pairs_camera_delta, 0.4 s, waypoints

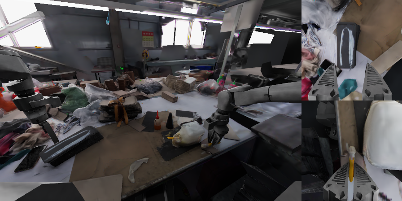R 397 279 676, 0 89 45, -28 -43 86, 18. L -531 190 551, 1 90 44, 84 23 -49, 119. Base. Camera 587, 0 -90 -45

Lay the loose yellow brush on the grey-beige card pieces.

R: position x=-1 y=+11 z=+6 rotation rx=+0.1 ry=+0.1 rz=+0.1 grip=-18 | L: position x=+0 y=+0 z=+0 rotation rx=-0.1 ry=+0.3 rz=-0.1 grip=+1 | base forward=+0 left=+0 turn_left=+0.0
